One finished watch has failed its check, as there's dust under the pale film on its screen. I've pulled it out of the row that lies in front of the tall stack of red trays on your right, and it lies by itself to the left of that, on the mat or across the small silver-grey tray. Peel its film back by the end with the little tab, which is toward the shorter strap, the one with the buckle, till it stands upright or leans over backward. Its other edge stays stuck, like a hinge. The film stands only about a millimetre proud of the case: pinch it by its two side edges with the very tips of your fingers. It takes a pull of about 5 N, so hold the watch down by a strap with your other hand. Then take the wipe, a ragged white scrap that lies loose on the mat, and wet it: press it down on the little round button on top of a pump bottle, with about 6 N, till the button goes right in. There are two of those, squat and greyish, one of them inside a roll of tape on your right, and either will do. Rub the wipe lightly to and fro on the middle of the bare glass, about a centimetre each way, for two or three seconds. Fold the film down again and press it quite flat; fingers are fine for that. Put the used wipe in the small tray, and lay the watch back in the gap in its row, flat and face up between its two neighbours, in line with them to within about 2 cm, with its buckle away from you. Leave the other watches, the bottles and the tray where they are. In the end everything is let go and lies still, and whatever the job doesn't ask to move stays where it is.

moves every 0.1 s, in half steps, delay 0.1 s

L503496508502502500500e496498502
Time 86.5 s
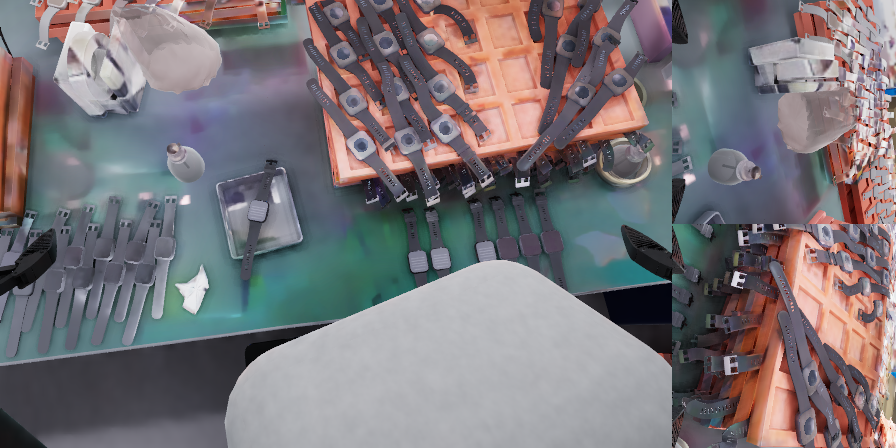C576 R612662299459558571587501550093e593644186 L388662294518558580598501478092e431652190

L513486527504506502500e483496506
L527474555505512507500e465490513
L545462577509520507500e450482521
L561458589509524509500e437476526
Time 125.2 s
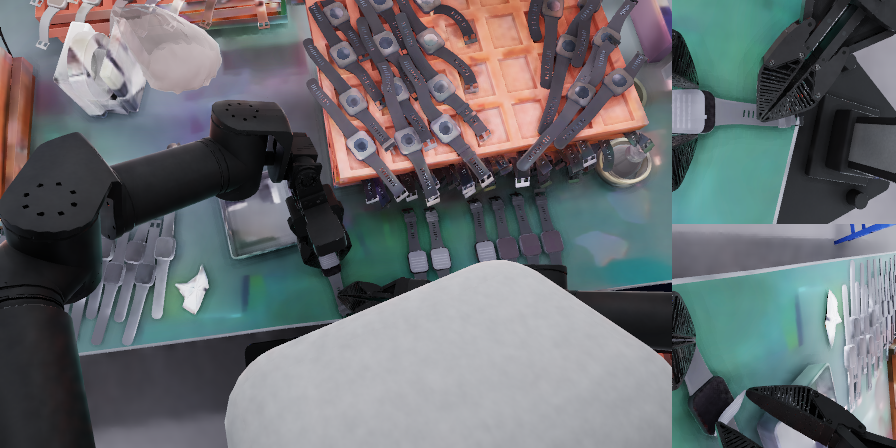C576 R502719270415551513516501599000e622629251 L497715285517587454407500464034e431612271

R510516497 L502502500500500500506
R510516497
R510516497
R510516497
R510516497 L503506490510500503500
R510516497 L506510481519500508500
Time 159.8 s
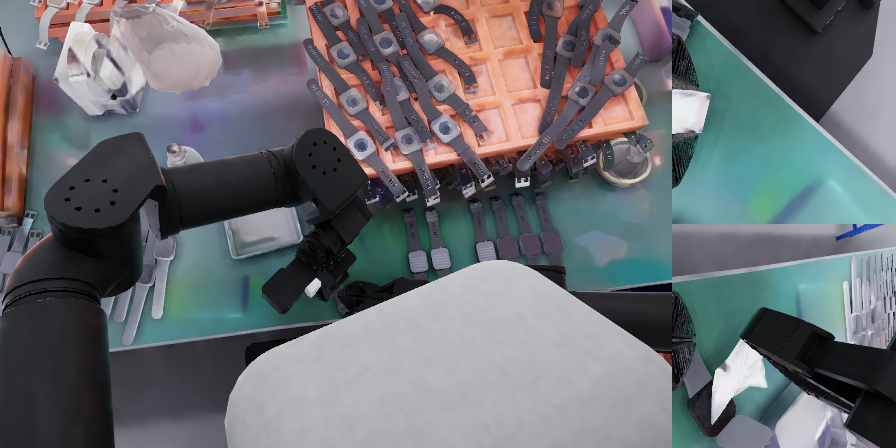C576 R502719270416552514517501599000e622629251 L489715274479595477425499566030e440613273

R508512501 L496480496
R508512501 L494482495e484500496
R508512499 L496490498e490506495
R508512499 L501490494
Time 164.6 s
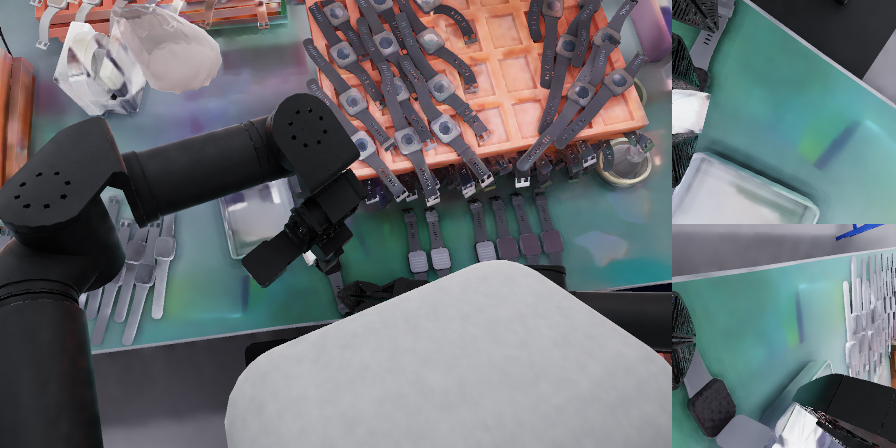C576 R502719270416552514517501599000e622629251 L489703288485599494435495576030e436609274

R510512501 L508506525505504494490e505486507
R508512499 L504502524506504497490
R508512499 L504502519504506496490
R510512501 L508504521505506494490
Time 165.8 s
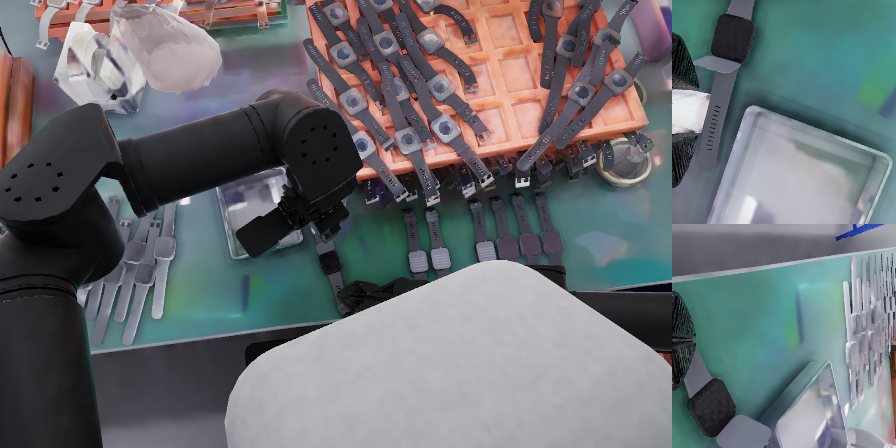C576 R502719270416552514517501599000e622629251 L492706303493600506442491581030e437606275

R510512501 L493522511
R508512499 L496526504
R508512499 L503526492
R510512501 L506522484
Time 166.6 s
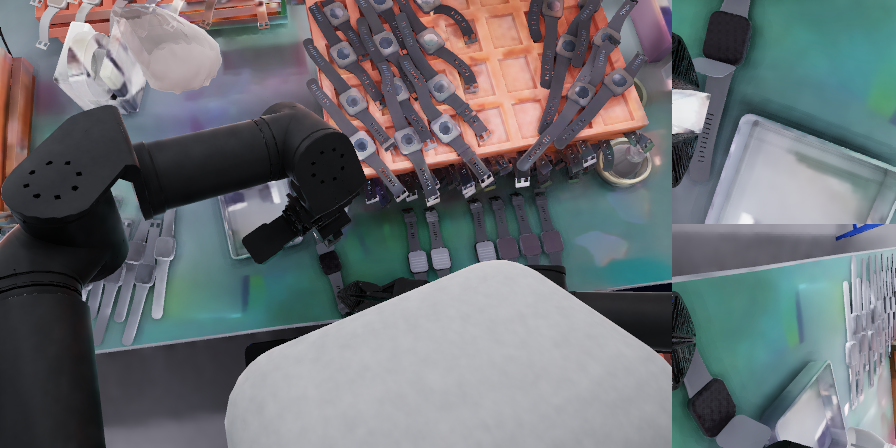C576 R502719270416552514517501599000e622629251 L492712302492599507442490581030e438606275

R510512501 L510502463
R508512499 L512504459
R508512499 L512508457494502497490
R510512501 L510510459
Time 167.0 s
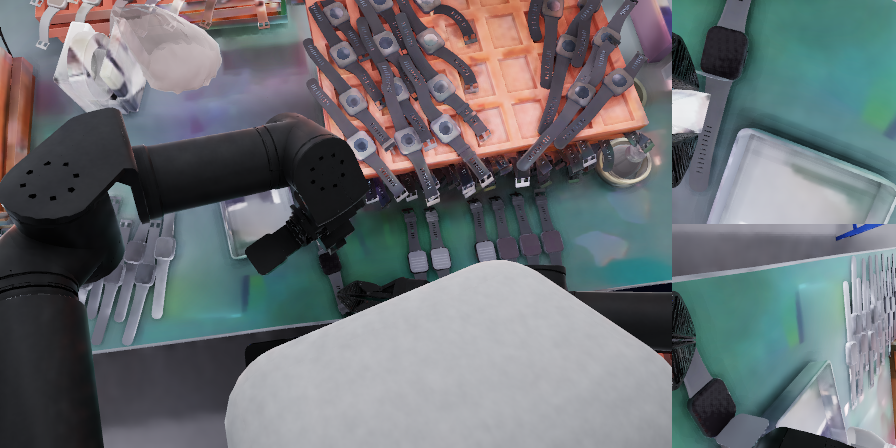C576 R502719270416552514517501599000e622629251 L493711298492599508442489581030e437606275

R510512501 L510514461
R508512499 L510518463
R508512499 L510522465
R510512499 L507526469
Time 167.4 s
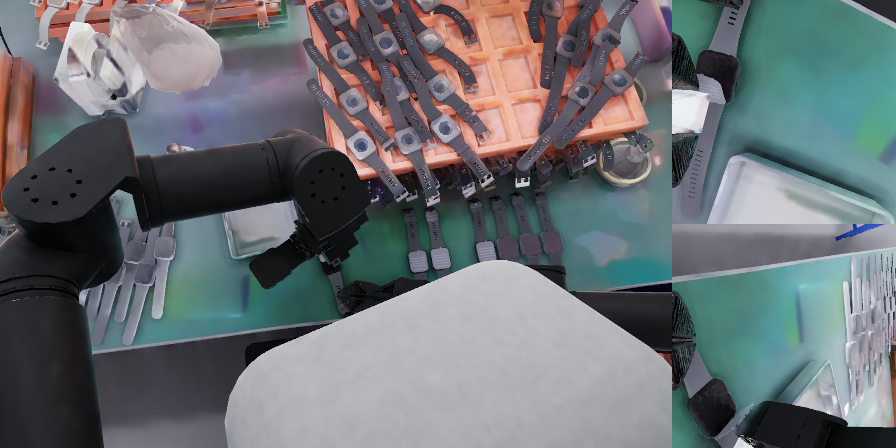C576 R502719270416552514517501599000e622629251 L495714293493599507442490581030e437609274

R510512501 L507528473
R508512501 L507528475
R508512499 L504526480
R510512499 L502524484
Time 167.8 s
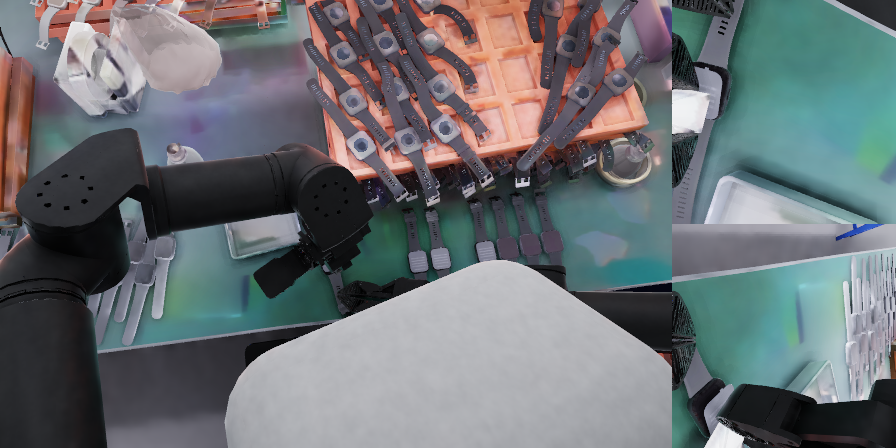C576 R502719270416552514517501599000e622629251 L496717291493599507442490581030e437611273

R510512499 L501516486
R508512499 L499510486
R508512499 L499510486
R510512499 L499510486
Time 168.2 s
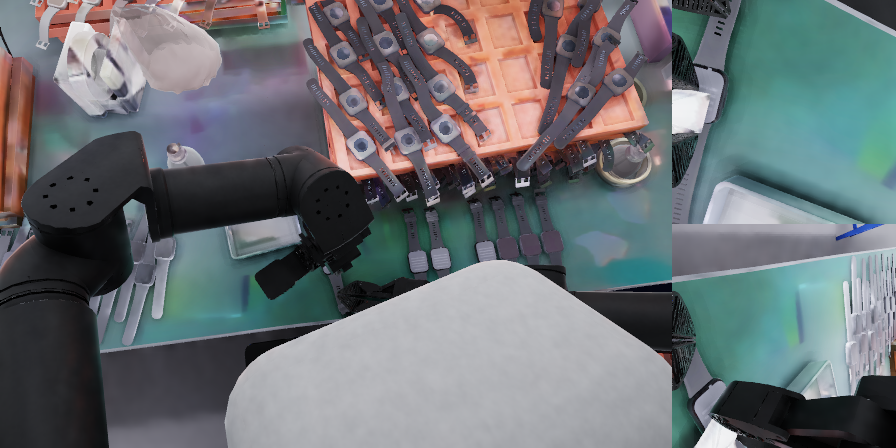C576 R502719270416552514517501599000e622629251 L496719290493599507442490581030e438612273

R510512499 L499508488
R508512499 L499508488
R508512499 L499510486
R510512501 L499510486
R504502500 L499496488
R500492500 L499484488
R500492500 L499488494
R504484500500502500516 L499484508e496502498
R506474501500502500516 L497476508e496498500
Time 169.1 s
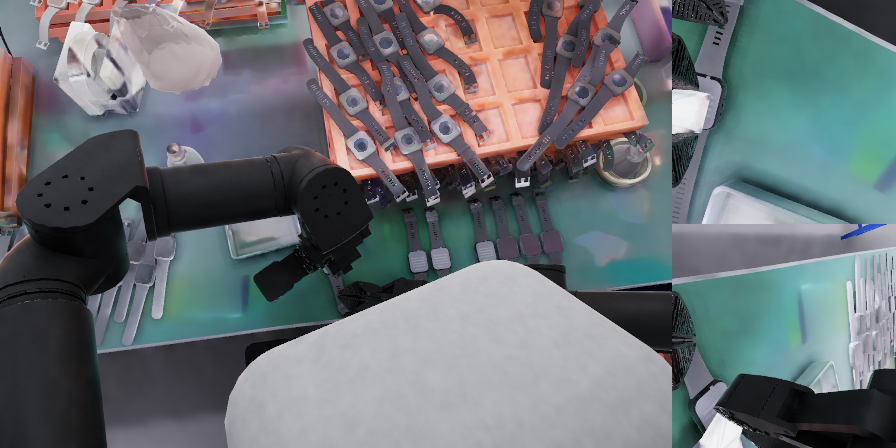C576 R502718270417554514518501598002e623628251 L496716289493600506443491582030e437611273

R504478500500500502514 L502482504
R502478502502500502522 L499482506
R506474501502500500518 L497476508
R504478502502500500513 L497482508
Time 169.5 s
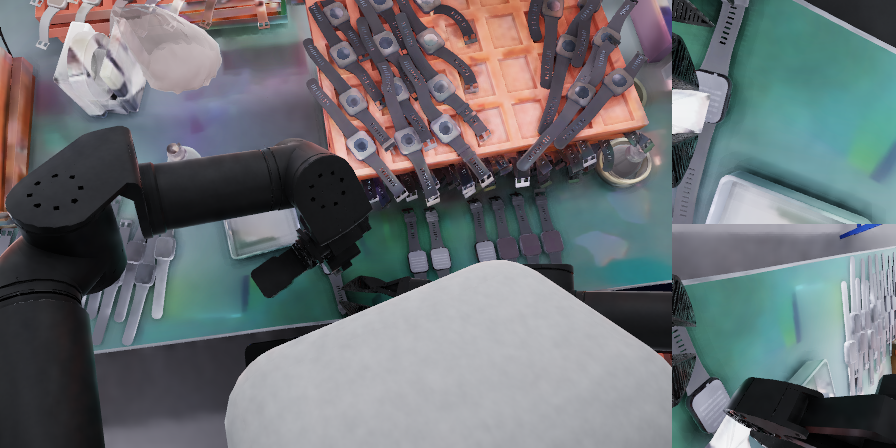C576 R504714270417554515518501598028e625626251 L496712290493600505442492581030e436610273

R502478502500500502521 L497482508
R504474500500500502518 L497476508
R504478502500500502513 L499480510
R500488502500500502505 L499492506
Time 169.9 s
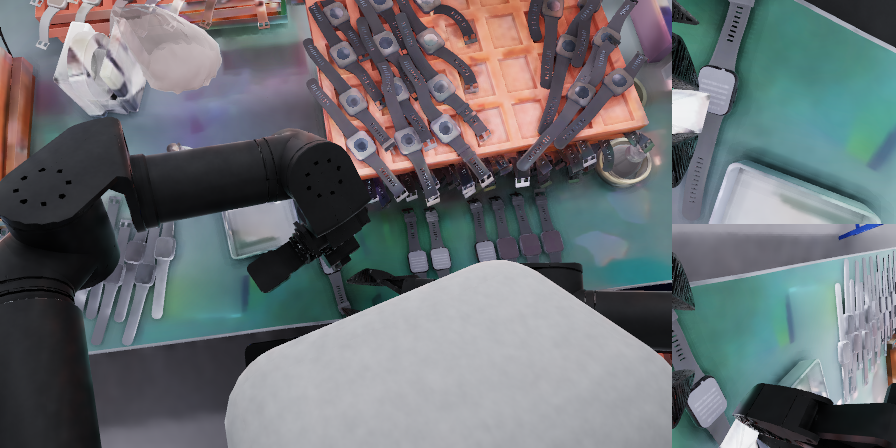C576 R505711270417554514518501598048e627624251 L495708292493600506442491581030e435608274

R498492504
R498494502
R498494504
R498494502
R498494502
hold
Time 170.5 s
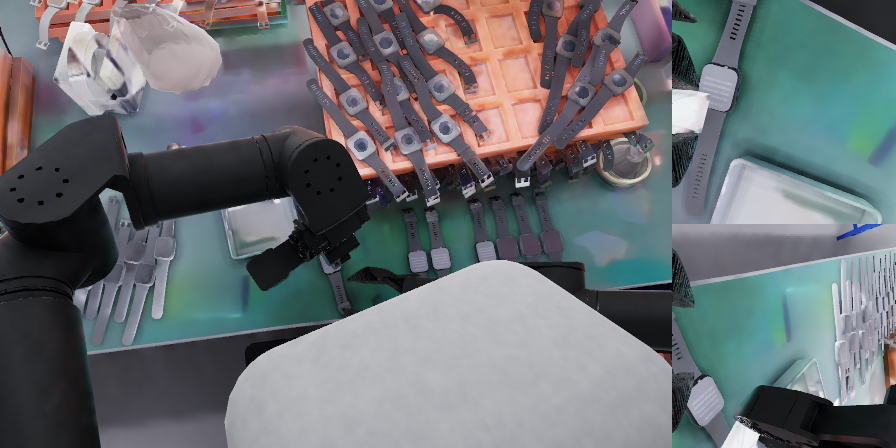C576 R505710270417553514518501598048e627623251 L495708292493600506442491581030e435607274

hold
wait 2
L490498501500494500490
L478496504500488498490
L471494507502484498490
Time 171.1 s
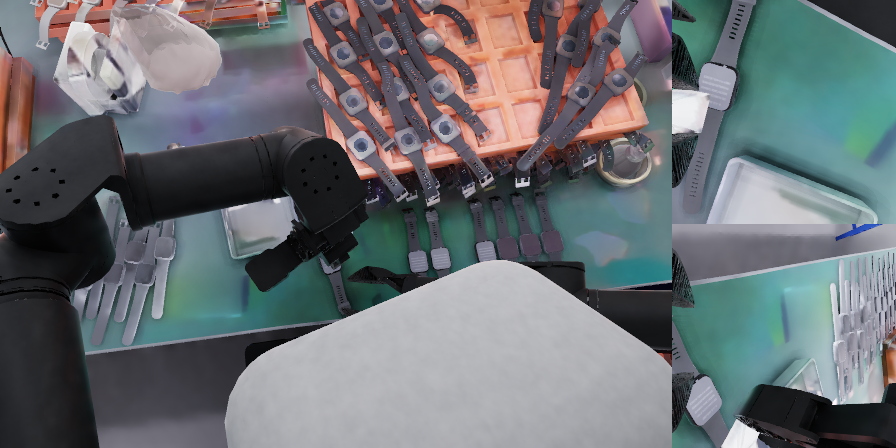C576 R504710270416553514518501598048e627623251 L494708292493600505440492580030e434607274

L471494507502484498490
L472494503500486498490
L482496502500490498490
L483496504500490498490
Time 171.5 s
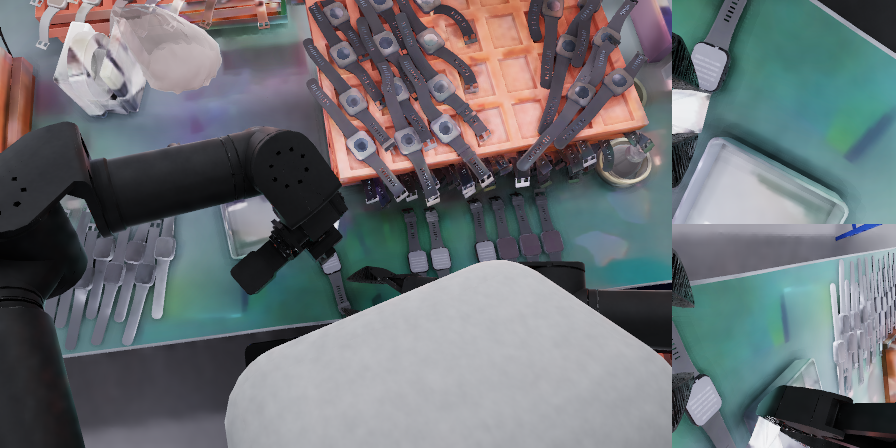C576 R504710270416553514518501598048e627623251 L488707293494600506432492573030e426607271

L477496506500486498490
L471498507502484498490
L471498507500484498490
L472498503500486498490
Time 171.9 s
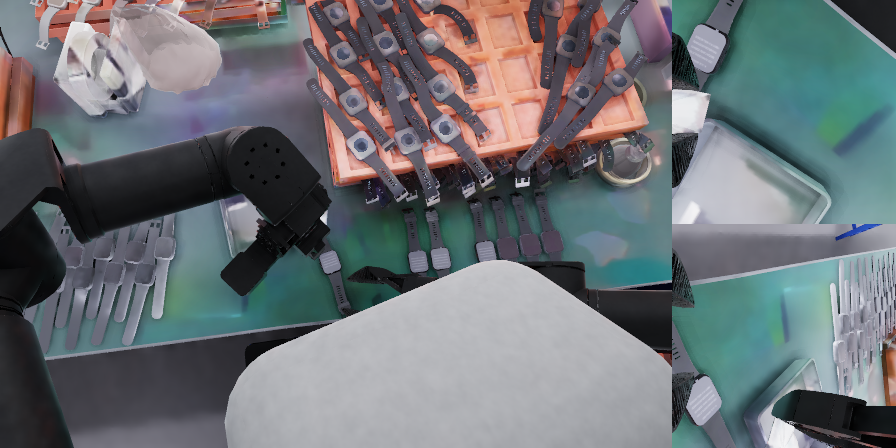C576 R504710270416553514518501598048e627623251 L483706294495600506425493565030e421606268

L481500504500490498490
L484502502500490498490
L479502506500486498490
L473502507500484498490
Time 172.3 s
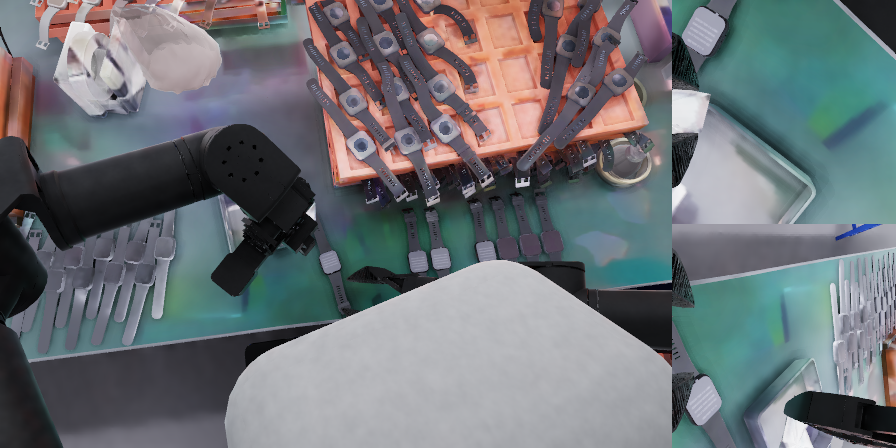C576 R504710270416553514518501598048e627623251 L479706296496600506419493559030e417606266

L473502509500484498490
L473502507500484498490
L484502502500490498490
L483504504500490498490
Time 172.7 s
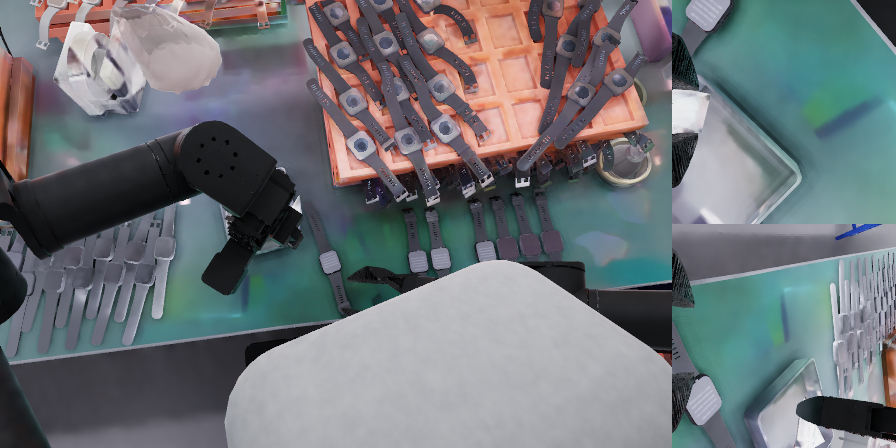C576 R504710270416553514518501598048e627623251 L474706298496600506414494551030e413606263

L479506508500488498490
L473508509500484498490
L475510510500484498490
L475510510500484496490
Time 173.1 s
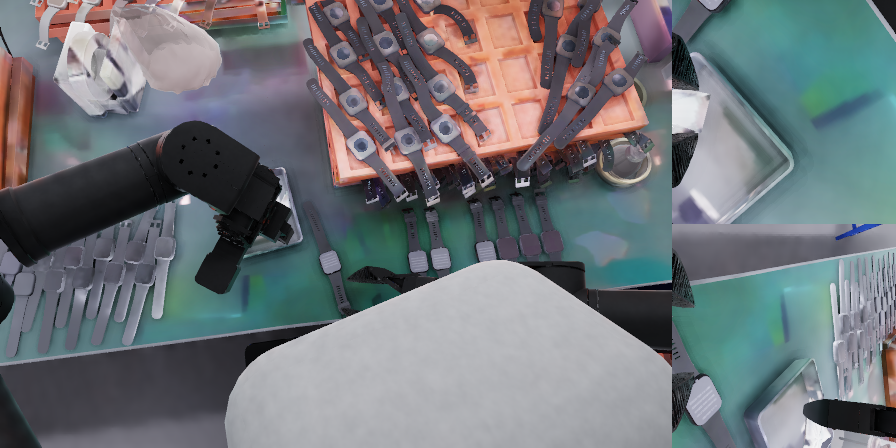C576 R504710270416553514518501598048e627623251 L469707300497600507410494543030e410606261

L485506507500490498490
L485508507500490498490e494494497
L485512511500486498490
L475514514500484498490
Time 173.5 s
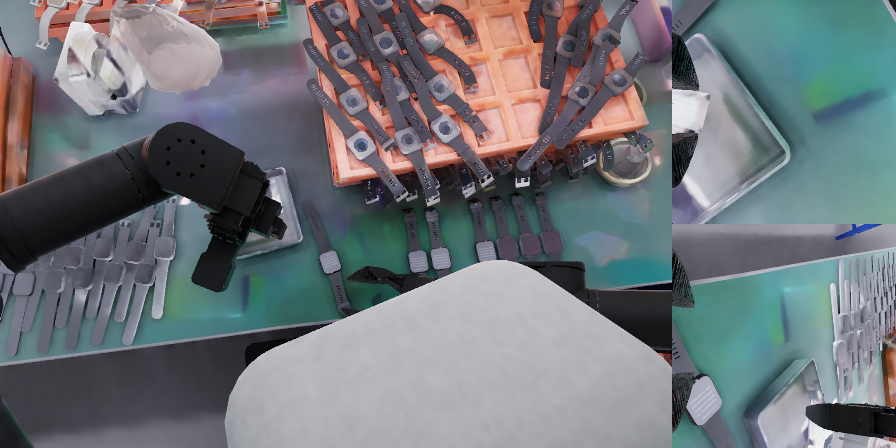C576 R504710270416553514518501598048e627623251 L466708301498600507407495535030e408606259

L477514514500484498490
L477516512500484498490
L487510507498490498490
R497502506497508494500 L496518502
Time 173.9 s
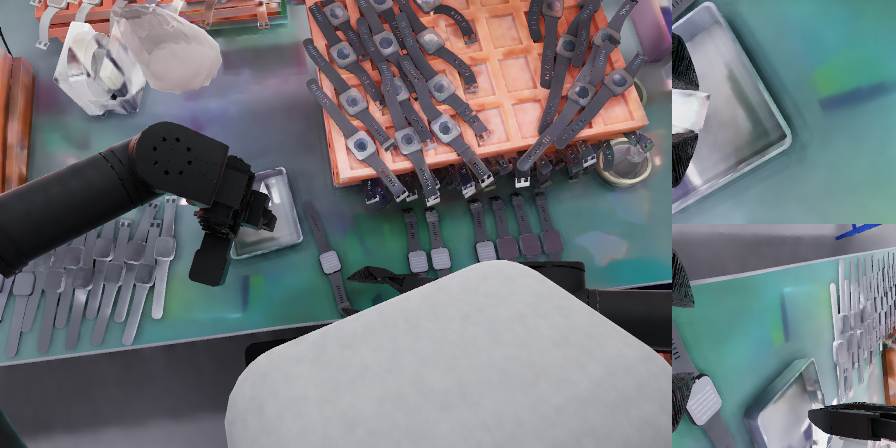C576 R504710270416553514518501598048e627623251 L461710304498600508403496526030e407606257

R497502510491516487500 L502526498
R489494509489516489500 L502532496
R485492511487520487500 L502534496
R484494515485524484500 L502532496
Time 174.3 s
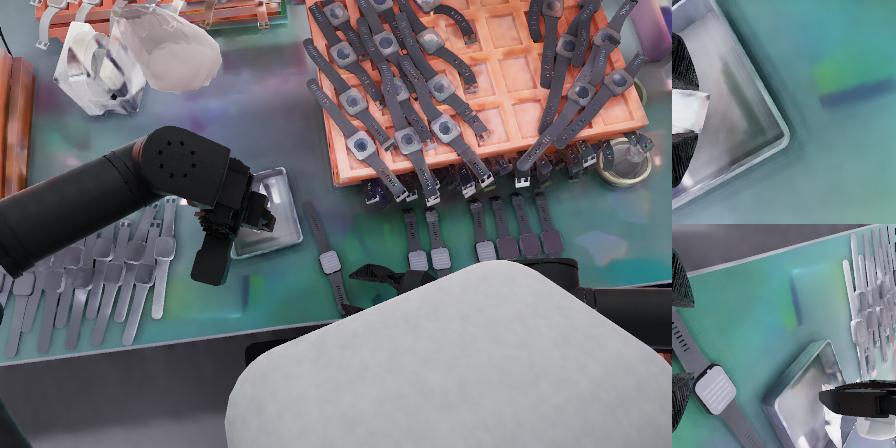C576 R505712272426564521532506595048e625624253 L461716305498600507403496525030e408608258

R480490514485524484500 L503526494
R482492516483524484500 L502520496
R480492516483524484500 L502510498500500498517
R482494520486524482500 L502504498500500498517
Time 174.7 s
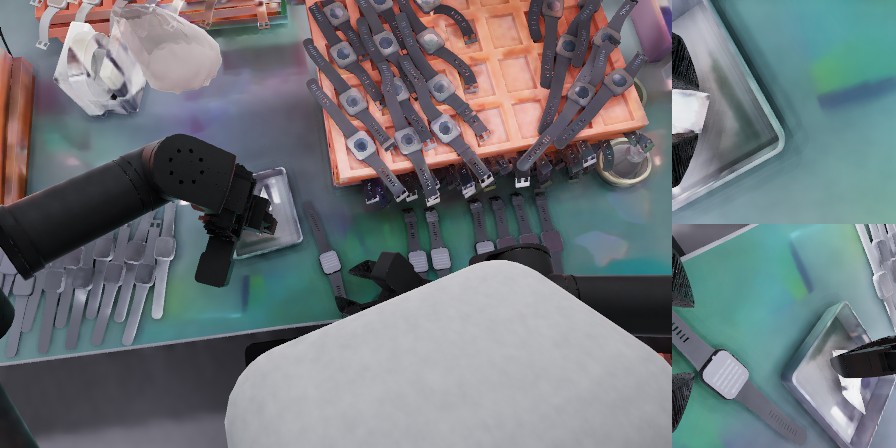C576 R503712275440576525551512585048e620628256 L461719305498600507403497525032e409609258

R482494516487520485500 L502490496500500500514
R486496519489520487500 L504478496500500500506
R490498515491516489500 L502474502
R491498511491512493500 L498474502
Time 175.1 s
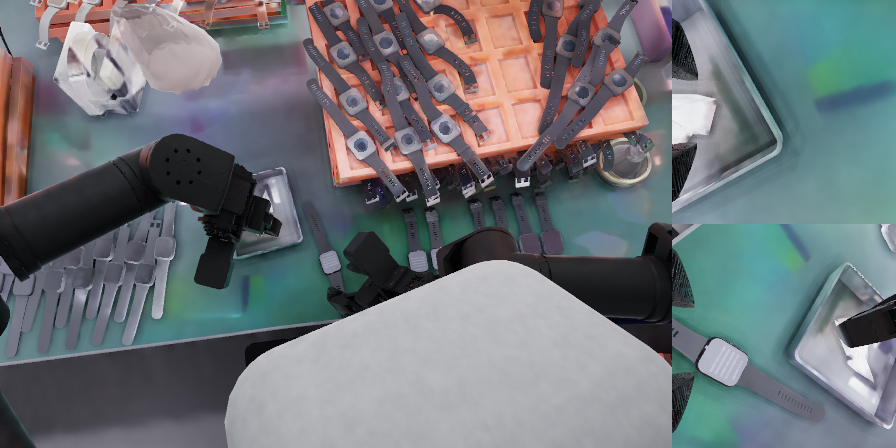C576 R501711278453584525563513576048e612632260 L461716304499600507403497525046e408608257

R493500511493512493500 L498472500
R495502512495512491500 L498470500
R493502507493510491500 L498470500
R493502507493510493500 L498474500
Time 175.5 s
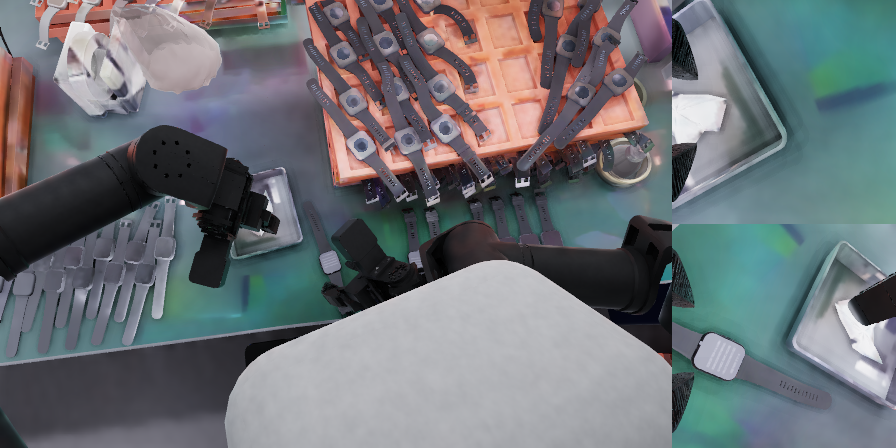C576 R500711279459588524570513571048e608634262 L461711304499600507403497525046e406606257

R493500511495510493500 L492474499
R495500508495508493500 L486474499
R493500507494508495500 L482474498
R495502508495510493500 L484476498
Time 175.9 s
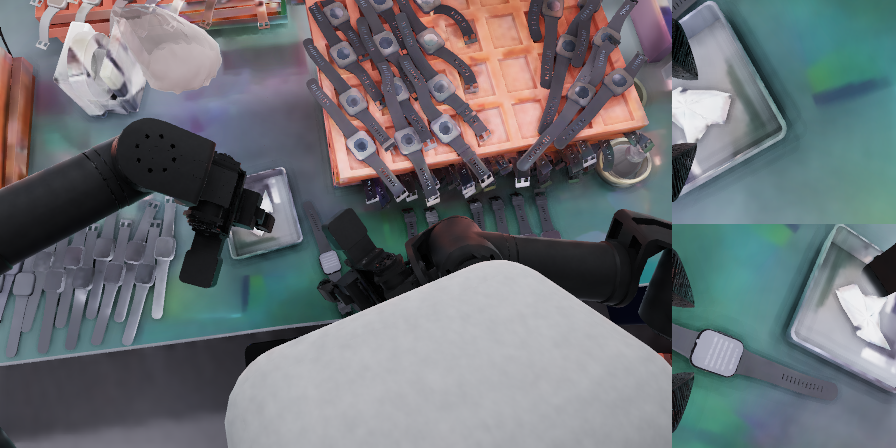C576 R500711280466591522575512565048e603636264 L459706303499600507403497525046e403603255

R495502508495510493500 L484474498
R493500507494508495500 L484474498
R495500510495508493500 L480478498
R495500508495510493500 L476484496
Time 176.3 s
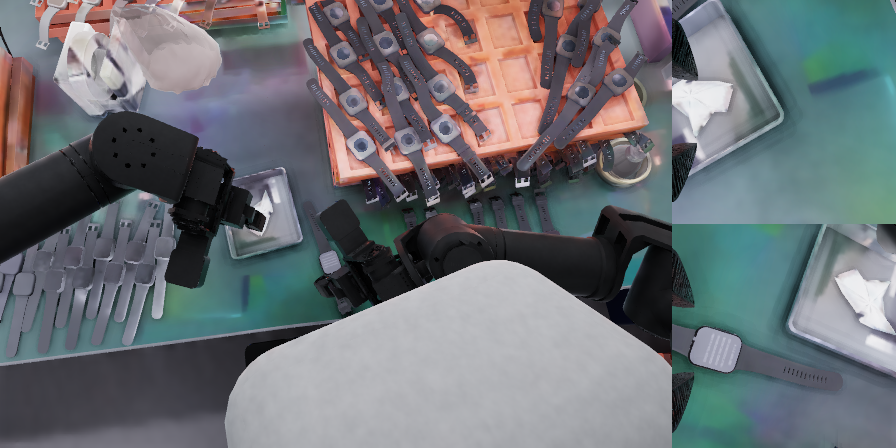C576 R499711282472594520580511559048e599637265 L455701302499600507403497525046e400601253

R493500507495510493500 L474484495
R495502506495508493500 L476484496
R493502507494508495500 L478482496
R495502508495510493500 L481484494
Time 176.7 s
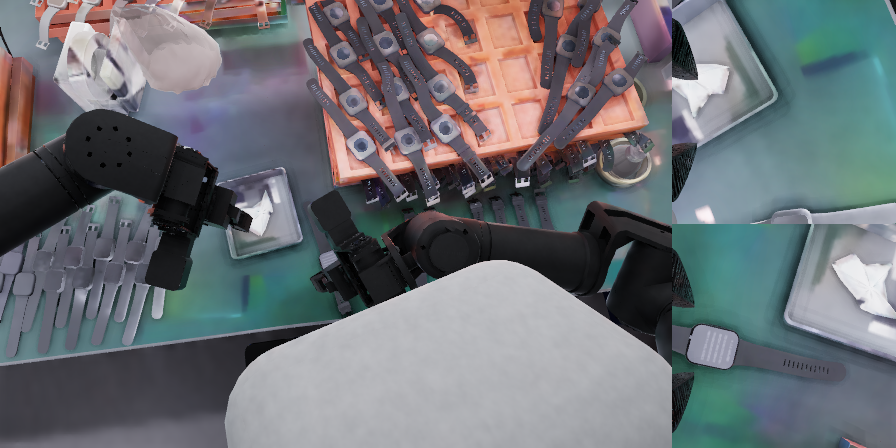C576 R499711283478596518584509554048e595638267 L450698301498600507403496525046e397598250

R495502508495510493500 L478486496
R493500507494508495500 L476488496e487480489
R495500508495510493500 L474490495e487480489
R495500508495510493500e482490520 L475490493
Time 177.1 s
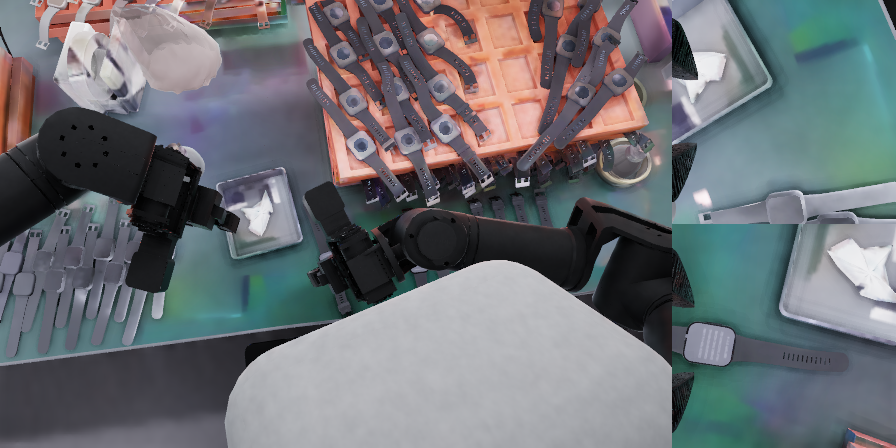C576 R498711284484597516588507547048e591639268 L445695300498600508403497525046e395596247

R493502505494508495500e483486524 L477492494
R499504506497506494500 L478492496
R498504502497504494500 L482494496
R496502500496504496500 L486494499
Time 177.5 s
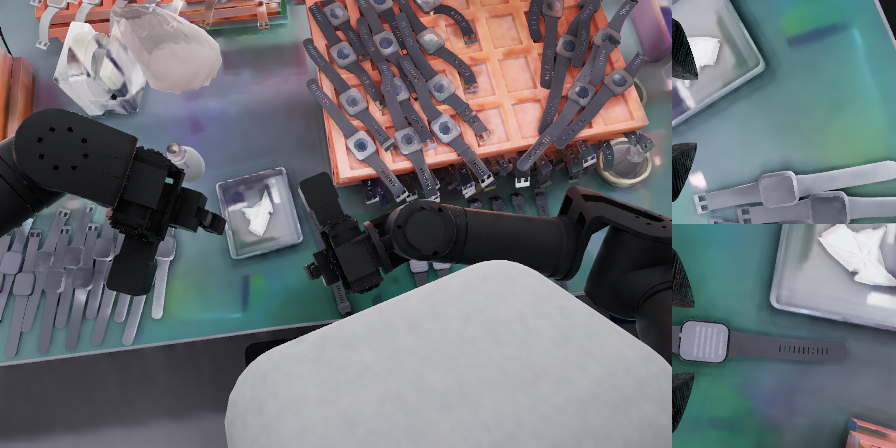C576 R498711285488598513590505543048e589637271 L441694299498600507403496525046e393594245

R498502502498504496500e490486519 L486496497
R498502502498504496500e492482523 L486496499
R498502504498504496500 L488496497
R498504502 L490496499
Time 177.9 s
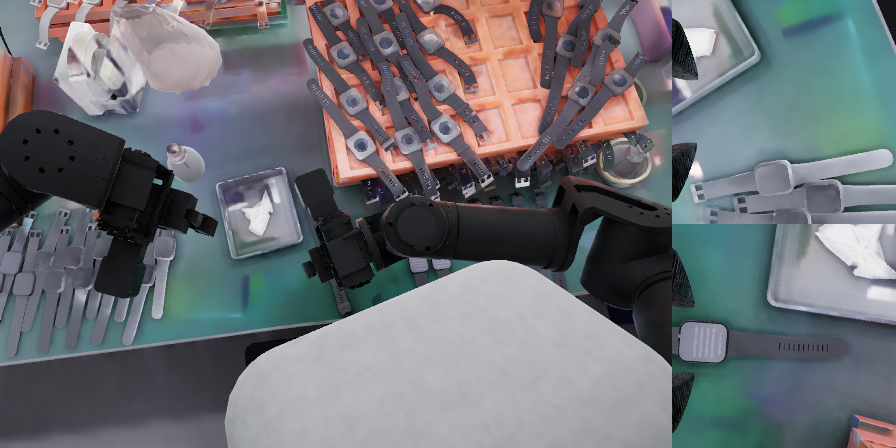C576 R497711286491599512592503539048e586635274 L437693298498600507403496525046e392593243

R498504500496502498500 L492496499
R500502500496504498500e492482519 L492498499
Re494478523 L492498499
R500502502500500496500 L494498499
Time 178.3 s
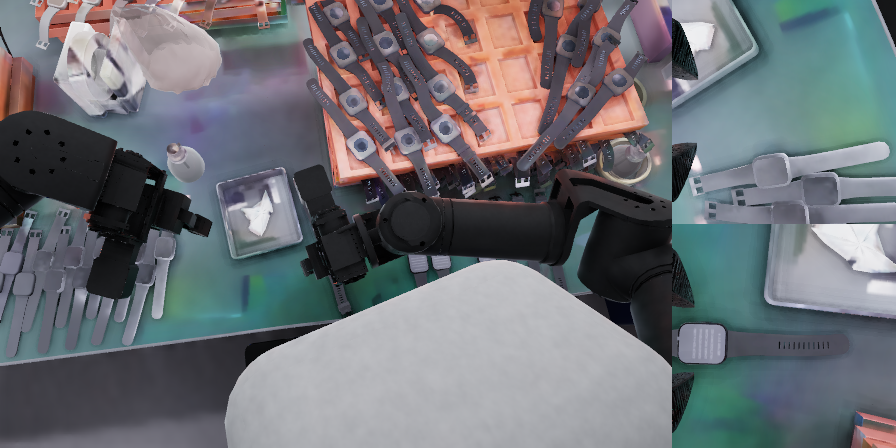C576 R497711286492599511593503537048e585634276 L435693298498600507403496525046e391593241

R500502500 L494498499
R498502500496504498500 L494498499
R500502502496506498500e494476521 L494498499
R497500506e491472527 L494496499
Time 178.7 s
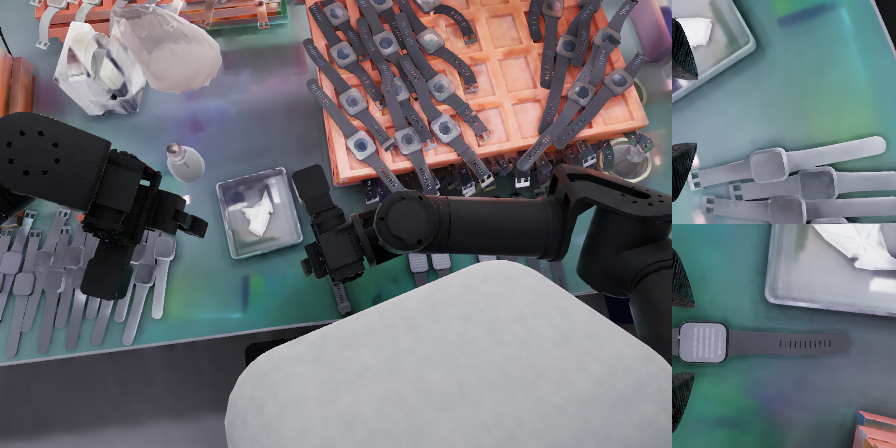C576 R497712286494599508594503535048e584632278 L434693297498600507403496525046e390593241

R501498506 L494496499
R500500502498502496500 L494498499
L496498500
Re490476521 L494498499
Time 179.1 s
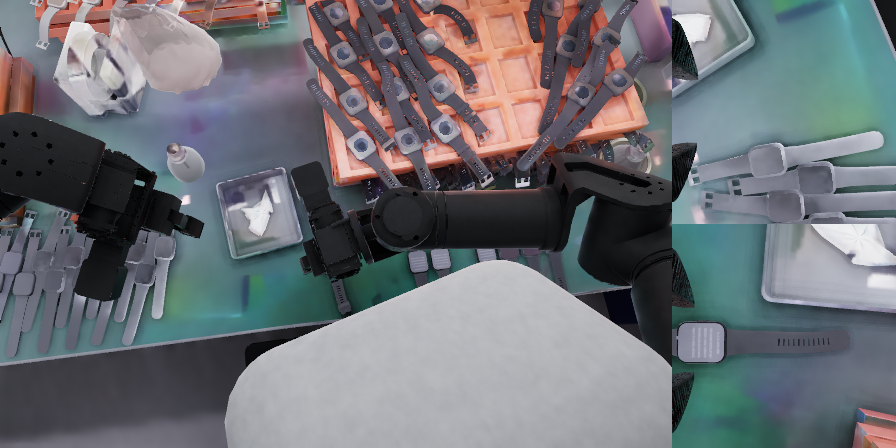C576 R496711286495600508594502535048e583630280 L432692297498600507403496525046e390592240

R502502502498504496500e492472523 L494498499
R502498504
hold
hold
